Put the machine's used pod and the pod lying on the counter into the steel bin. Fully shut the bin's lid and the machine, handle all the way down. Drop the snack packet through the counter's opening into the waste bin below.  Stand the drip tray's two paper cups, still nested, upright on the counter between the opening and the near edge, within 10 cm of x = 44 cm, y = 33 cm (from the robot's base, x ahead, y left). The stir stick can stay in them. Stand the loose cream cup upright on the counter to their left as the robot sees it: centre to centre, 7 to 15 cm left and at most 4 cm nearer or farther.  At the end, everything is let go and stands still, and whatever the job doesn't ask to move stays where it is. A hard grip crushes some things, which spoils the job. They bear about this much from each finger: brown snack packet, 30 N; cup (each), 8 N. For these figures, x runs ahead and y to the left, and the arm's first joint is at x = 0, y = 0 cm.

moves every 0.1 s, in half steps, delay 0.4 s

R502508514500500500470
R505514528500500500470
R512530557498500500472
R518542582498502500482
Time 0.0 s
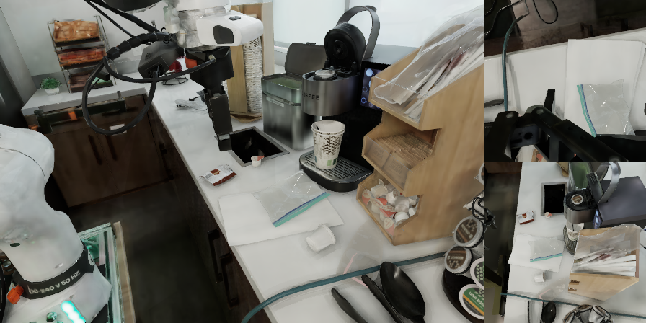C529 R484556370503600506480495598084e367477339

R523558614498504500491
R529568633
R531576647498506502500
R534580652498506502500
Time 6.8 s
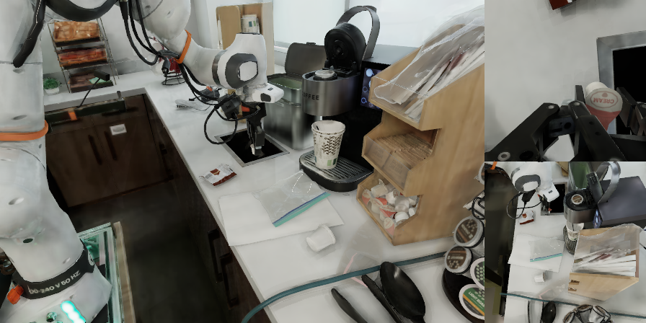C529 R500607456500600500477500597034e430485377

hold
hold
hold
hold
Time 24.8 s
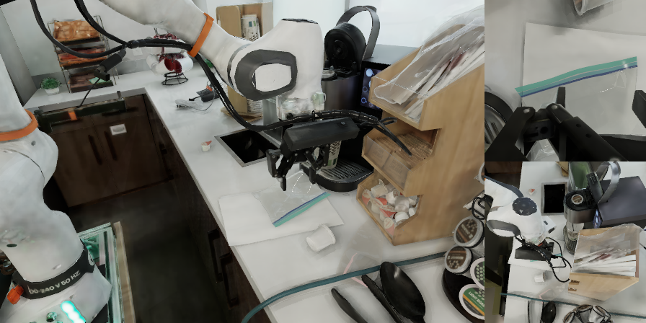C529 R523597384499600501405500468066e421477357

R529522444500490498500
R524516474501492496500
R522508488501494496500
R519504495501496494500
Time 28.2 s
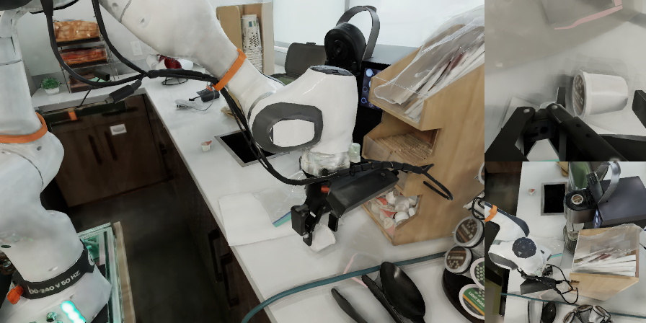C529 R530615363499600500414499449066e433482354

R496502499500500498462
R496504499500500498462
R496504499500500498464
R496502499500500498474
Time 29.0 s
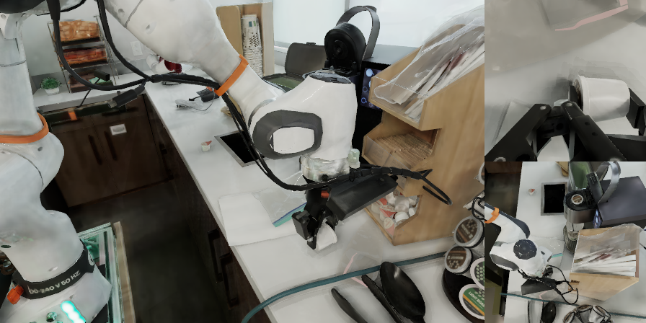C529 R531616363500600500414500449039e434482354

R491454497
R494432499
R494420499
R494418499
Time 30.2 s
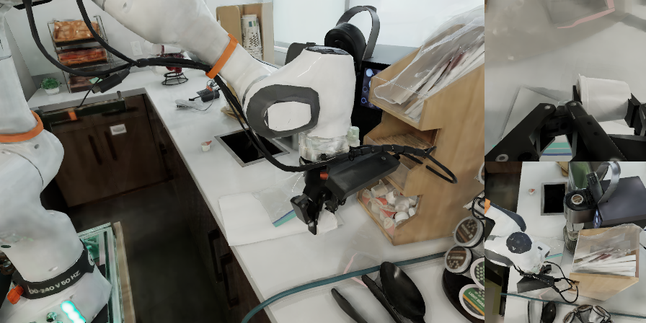C529 R530606363501600500414501449039e428479354

R502492500
hold
hold
hold
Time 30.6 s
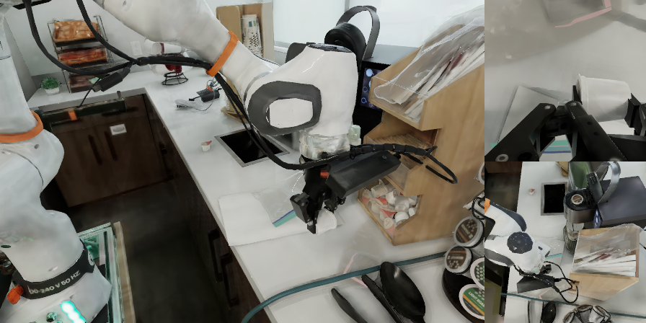C529 R530604363499600500414499449039e427479354

hold
R499486508
R499472516
R496442539502504498490
R494418558502508498490
R487406589506526497490
R479406615508542497490
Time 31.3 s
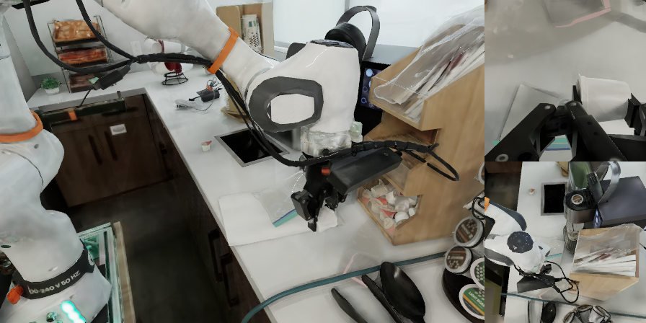C529 R530603363499600500414499449039e426478354

R473418630510554498490
R472430633512562498490
R471440631512566498490
R473444626512568498490
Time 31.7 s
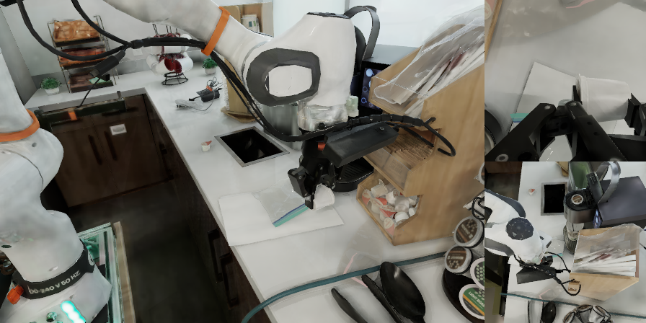C529 R529591374500600503411501455039e421476354

R475446626512568498490
R475444626514568500490
R475442628514568500490
R477442628514568498490
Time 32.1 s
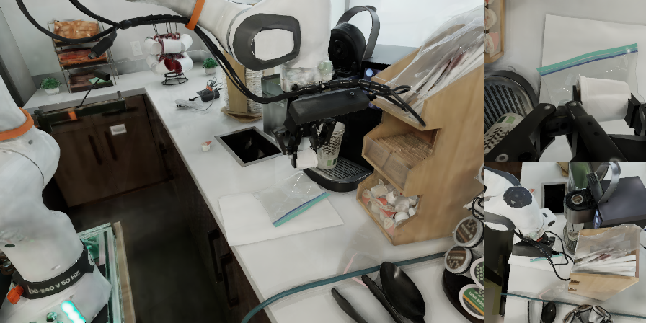C529 R525580395503600509402505483039e415475356

R477442628514570498490
R479442629514570498490
R481444629514570498490
R485444628513570496490
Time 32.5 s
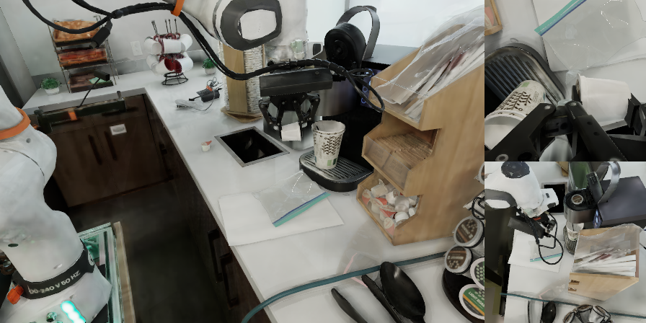C529 R520571415507599515401505515039e411474358

R495444637515568493490
R504446645513566492490
R523452658514558489490
R539462672514550489490
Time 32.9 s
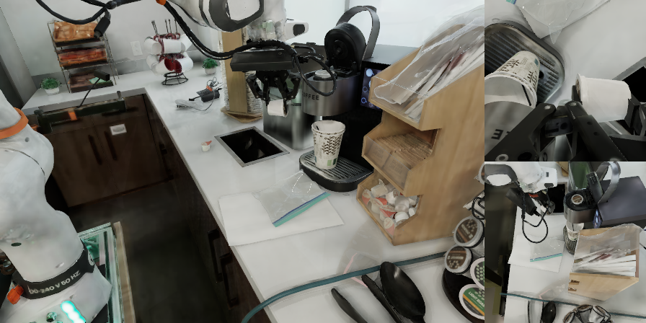C529 R515562435512598519411502546039e409474360

R563476680516536487490
R580486685516526485490
R595498689516518485490
R599504690514514486490
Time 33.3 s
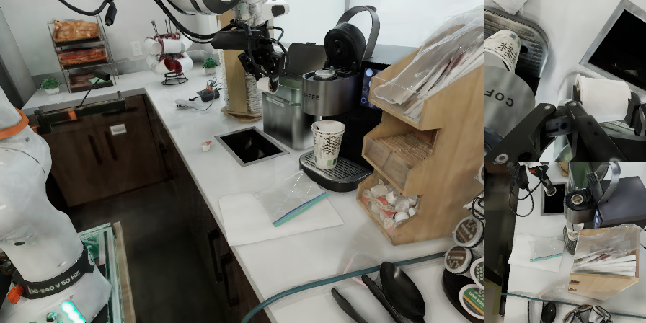C529 R512552456520596521428501569039e411475364

R598536674512512488490
R595568656510510488490
R585602618507510493490
R575624587503510493490
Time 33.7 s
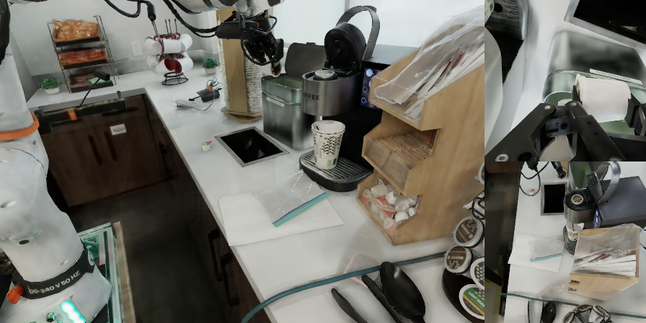C529 R519548480528593525434500575039e423481373

R564626564501510494490
R556618553501510494490
R542590544501508492490
R533568539501508492490
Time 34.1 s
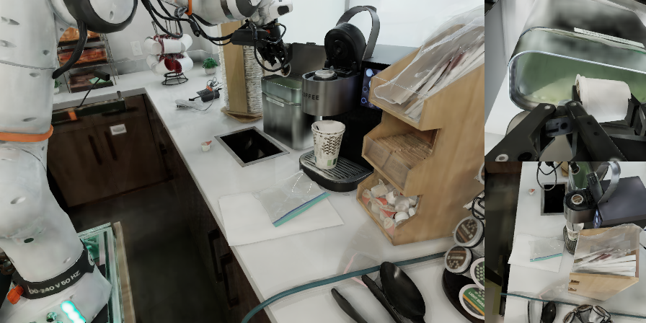C529 R529559497530592527436498576039e435492384

R523540531501506492527
R518522525503506491527
R516512522503504491526
R514510520500504490518
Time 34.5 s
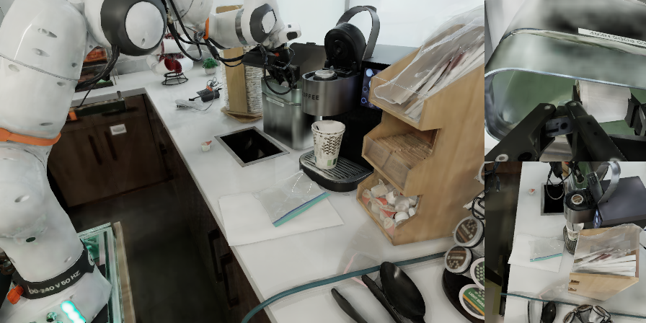C529 R534574501529592526437498578039e441500390

R511514518501504492509
R509516517501504492500
R507518515501504494500
R506514511
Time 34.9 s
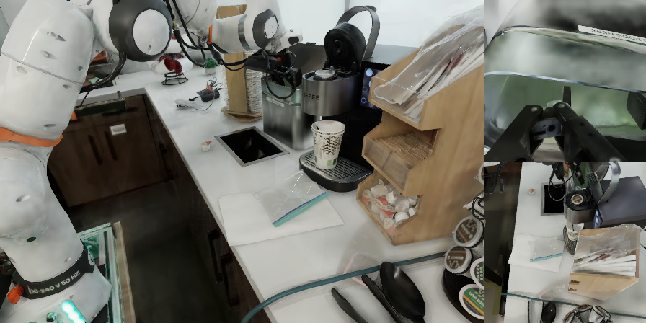C529 R535575502530592526438498578065e443502392

R505506505
R504498501
R504494497
R502494498
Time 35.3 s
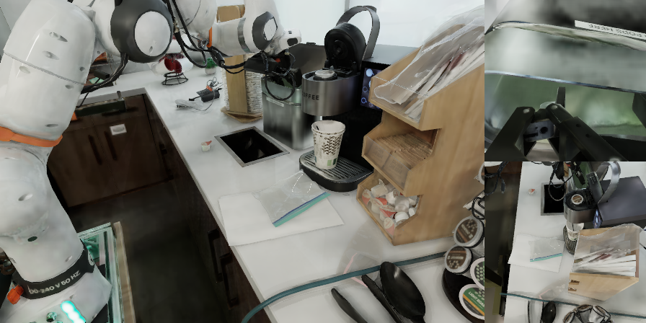C529 R536577504533591526439499579066e443503393

hold
R495500497
R495502497
R495502497
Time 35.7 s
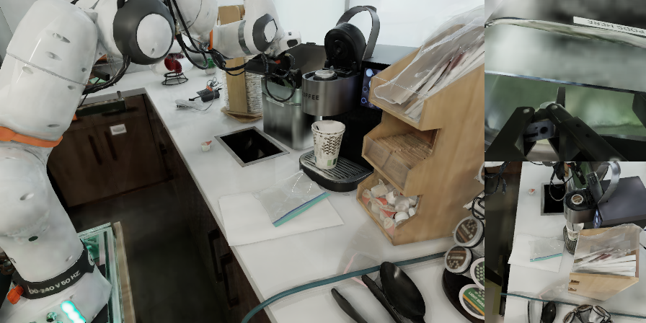C529 R537576504534590526439500580066e443504394

R495502497
R495502497
R495502497
R495502497
R495502497
R495502497
R495500497
R497500496
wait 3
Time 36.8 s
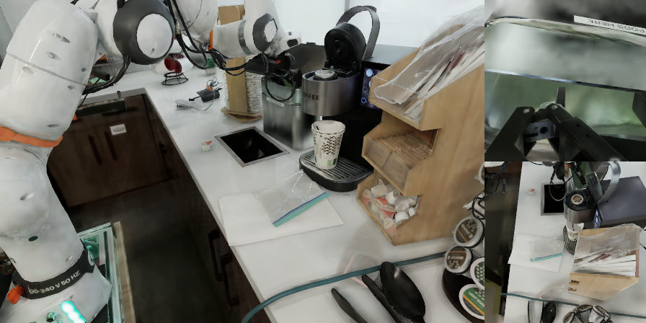C529 R537577504534590526439500580066e443504393

R495482495
R490468491498498500500
R483440485
R476416480498496500500
R468388469498494502500
R462368458498492502500
R463366427499494504500
R465372402497494507500
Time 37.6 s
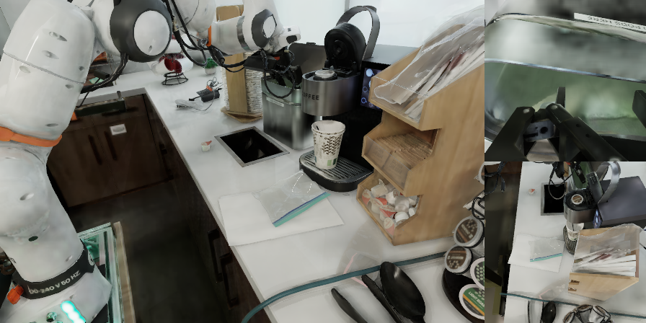C529 R536571503535590526440500580066e441501392

R472398373495498509500
R477418354494500511500
R486438342494502511500
R491448339495502509500
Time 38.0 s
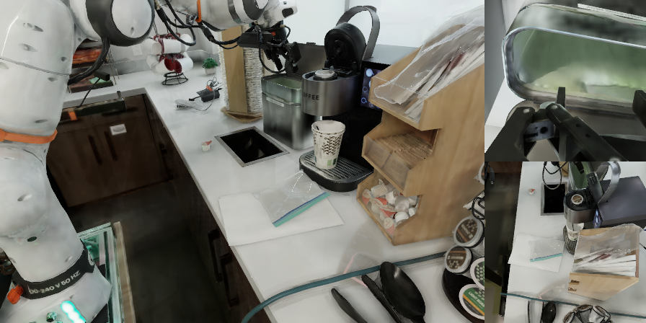C529 R532550496534590526439501579066e435493386

R508462341497504509500
R522474340497504507500
R539488349499506506500
R552500363499504506500
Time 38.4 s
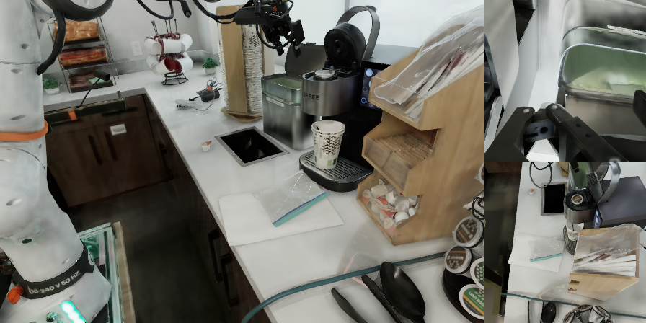C529 R532538474531592522441501581066e428483375

R550506388501502504500
R546506411503502504500
R531504442
R522498462
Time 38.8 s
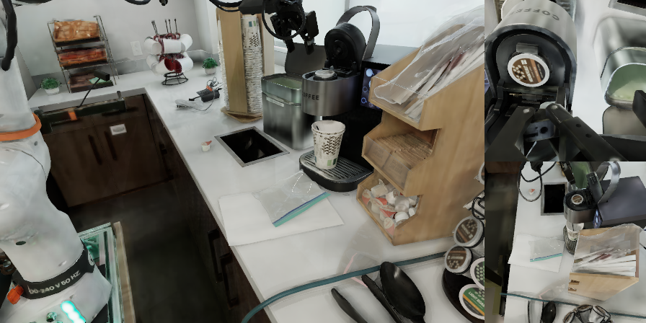C529 R538534450530594518446502584066e423479367

R511496484
R505494495504496501500
R500492502504496501500
R501492504504496501500
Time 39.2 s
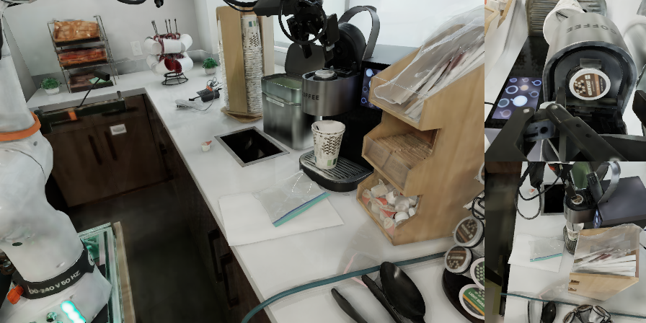C529 R545536437529594516449502586066e423478365

R501492504504496501500
R501492504504496501500
R500492502
R502494502
R502496502
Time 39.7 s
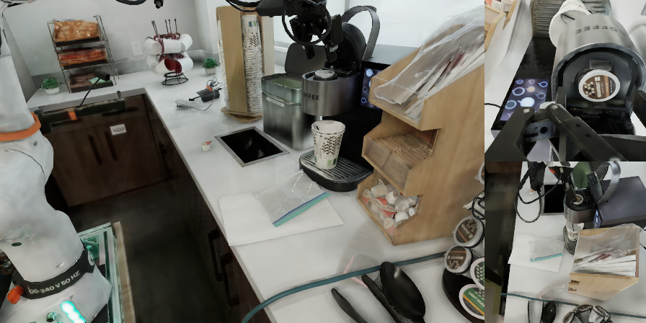C529 R545536436529594516449501586066e423478364

hold
hold
hold
R507510505
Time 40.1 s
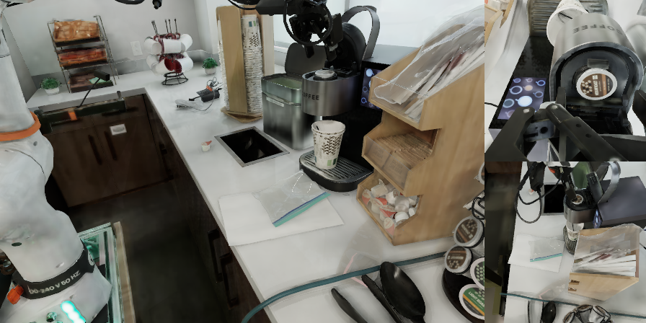C529 R545536436529594518447500585066e423478364

R510520509
R514534514
R519548519
R524556524
R529558528
R527548526
R522536523501500494500
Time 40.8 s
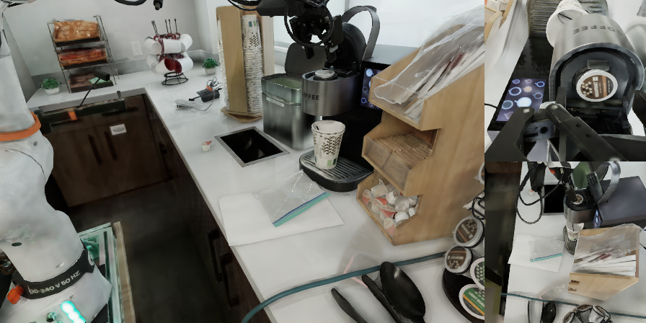C529 R545538436527595518447499585066e424479364

R517522517501500494500
R514514514501500494500
R512510512499500494500
R512510512499500494500
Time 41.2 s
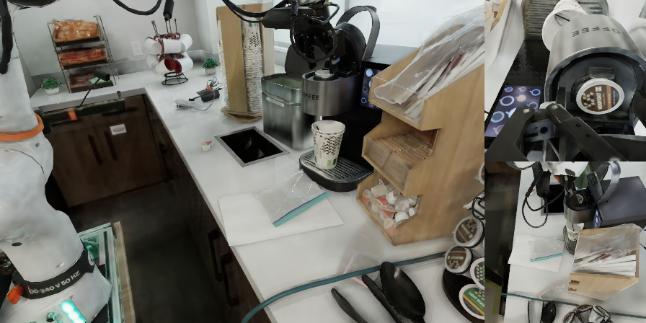C529 R548545439526595518447498585066e427480366

R512510512499500494476
R512510512499500494476
R514510510499500494479
R514510510499500494488
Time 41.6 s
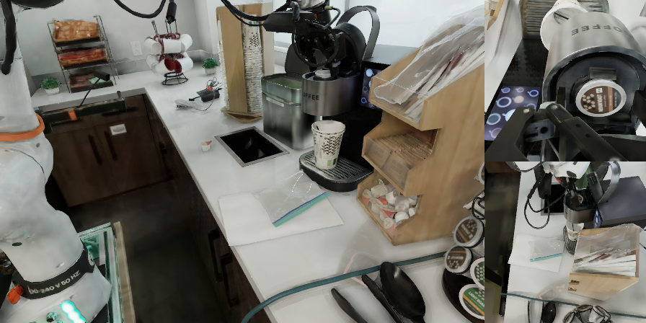C529 R548546439526595518447498585066e428481366

R512510508499500494493
R509510505499502496493
R504510501498502498493
R502510500
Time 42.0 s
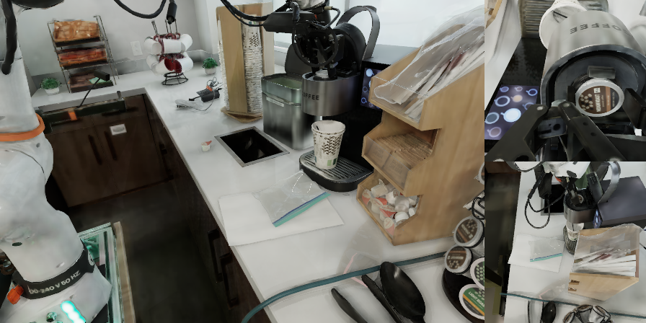C529 R548546440527594519446499584049e428481366

R502494500
R504478499
R504452499
R502426498
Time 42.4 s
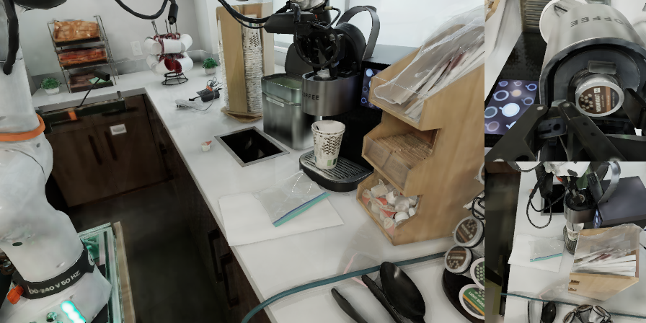C529 R549546441529594518446500584049e428481366

R497414496
R493412495
R489434494
R489456494
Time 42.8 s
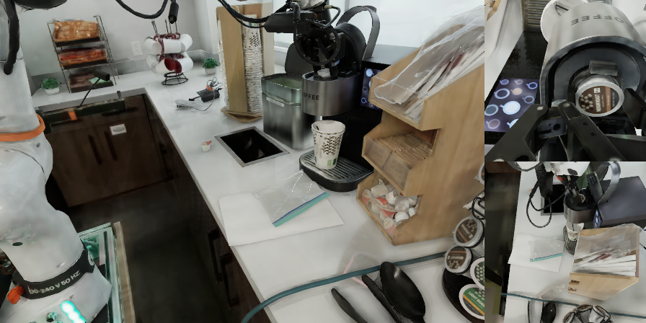C529 R550543441529594518446501584049e428481367

R487472494
R487480494
R487482494
R487482494
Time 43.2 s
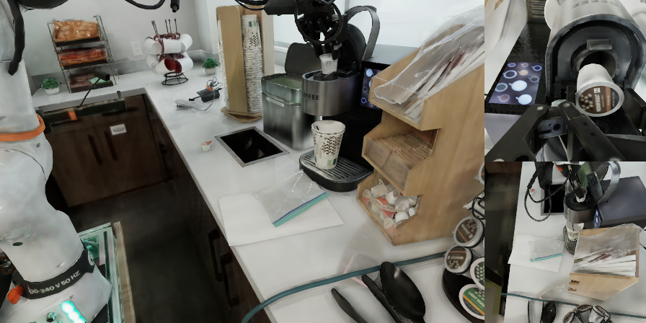C529 R550535441531593519446501584049e428481367

R491484493
R493488495
R495494497
R496498499
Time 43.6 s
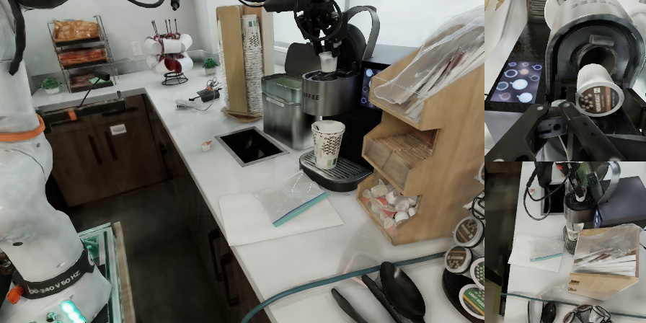C529 R550534441530594518446501584049e428481367

hold
hold
hold
R490498512
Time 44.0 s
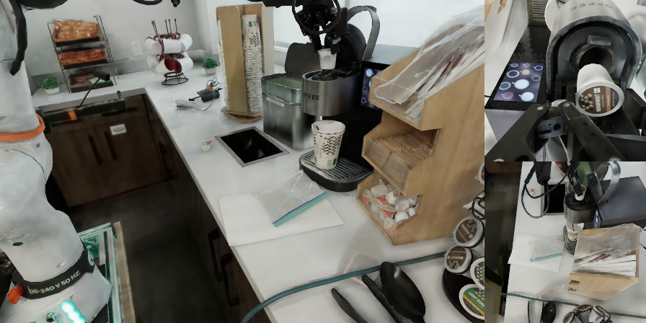C529 R549532440529594518447500585049e428481367

R480498526502498498490
R462496553502496498490
R450494573503494495490
R436496600503492495490
R427500620503490493490
R434518635505490491490
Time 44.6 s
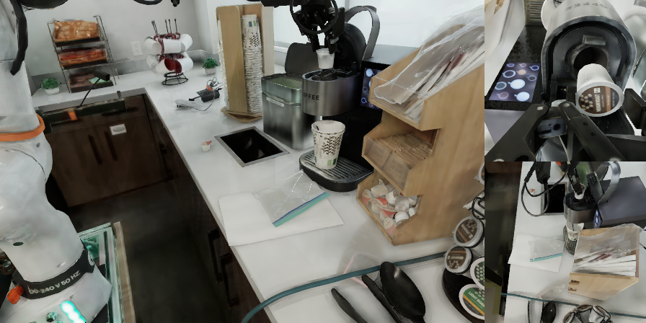C529 R547532444529594518446500584049e427481368

R446534647506490489490
R467560652508490488490
R486580655508490488490
R501596650509492490490
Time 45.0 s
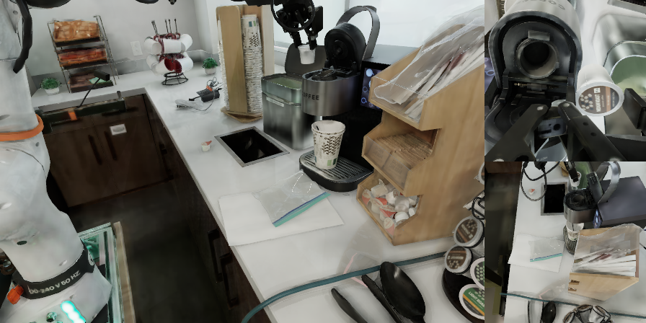C529 R536531460528594520442500582049e426481371

R509600649509494490490
R524606628509496492490
R532610608507498495490
R544614578506500497490
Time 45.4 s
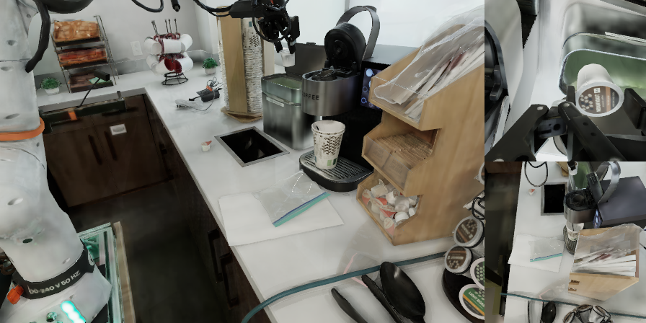C529 R528540482531592523438501579049e428484377

R552614558506502497490
R552606546506502497490
R549598540506504497490
R541574536503502495490
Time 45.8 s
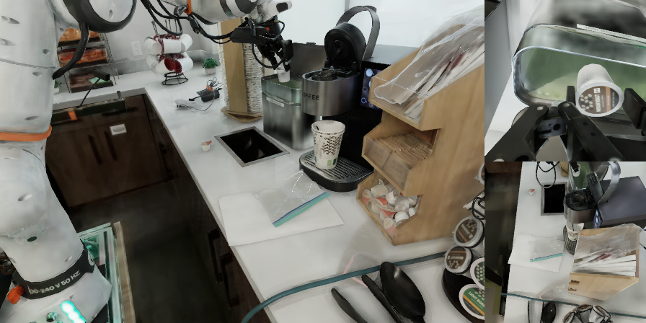C529 R528557497532591525437501578049e434492386

R532554531503502495490
R525528526505500495517
R520512521505500495517
R517502517505500495517
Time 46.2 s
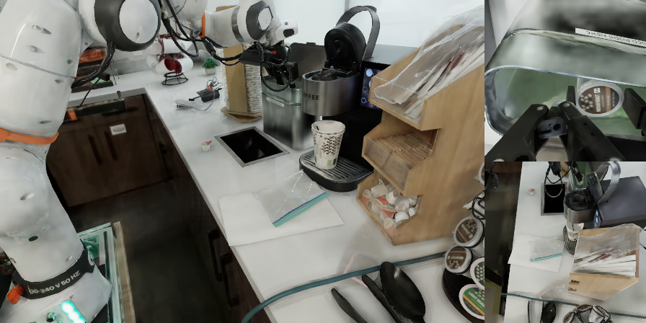C529 R533573500532592524439500579049e439499391

R516500513505500495509
R514502514503500495500
R514506512
R512506510
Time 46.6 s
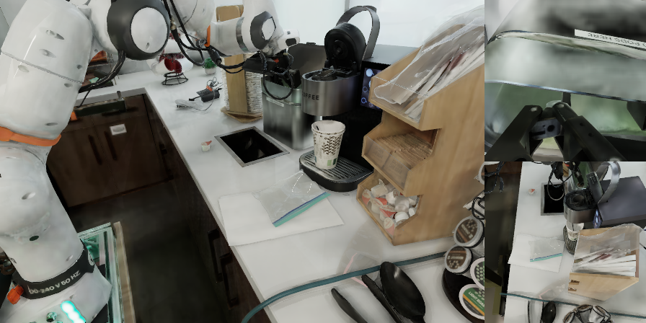C529 R534576502532592524439500579065e441502393

R508506509
R505504505
hold
hold
